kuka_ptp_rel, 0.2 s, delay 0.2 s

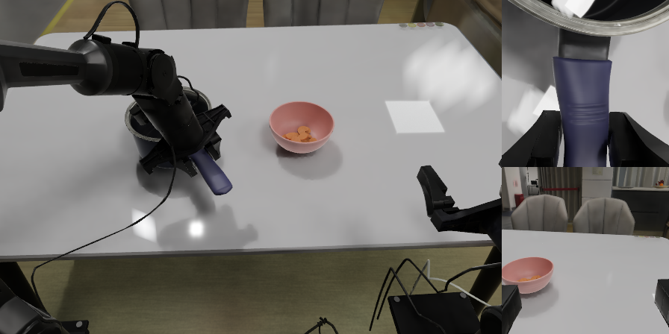R joints 7 -1 2 0 1 3, 176 -257 186, 99 16 -6, 16 -99 4, 93. L joints -29 101 -62 -8 44 -59, 300 110 82, 21 -20 -96, 51 -81 28, 28. Camera -148 16 548, 68 2 -73, 0 -100 -2

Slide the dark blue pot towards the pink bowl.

L: PTP_REL {A1 -0.29, A2 -1.67, A3 2.02, A4 -0.99, A5 0.01, A6 2.69}
L: GRIP(14.6)
